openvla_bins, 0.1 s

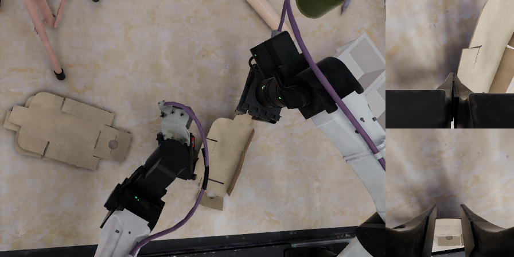R 122 -42 684, -18 -6 98, 93 33 19, 34. L 6 57 696, 49 -40 78, 87 20 -45, 0. Camera 703, 24 -6 -97

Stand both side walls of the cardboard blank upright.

128 128 128 128 128 128 64 129 129 128 128 128 128 0
